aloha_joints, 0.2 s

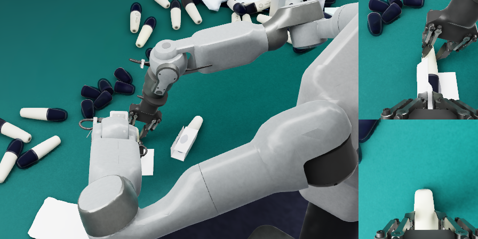R joints -10 73 -41 67 145 13 61, 583 23 23, 28 21 -94, -76 -55 -35, 30. L joints -5 -40 67 -90 -62 29 9, 524 110 79, 35 -48 -81, -81 -59 0, 9. Camera -189 830 1262, 42 -55 -73, -80 -60 0
[-0.093, -0.702, 1.177, -1.563, -1.082, 0.513, 0.155, 0.10, -0.168, 1.268, -0.711, 1.177, 2.534, 0.229, 1.063, 0.33]

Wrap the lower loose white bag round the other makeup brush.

[-0.118, -0.712, 1.246, -1.578, -1.121, 0.480, 0.108, 0.00, -0.169, 1.268, -0.710, 1.179, 2.532, 0.231, 1.064, 0.00]
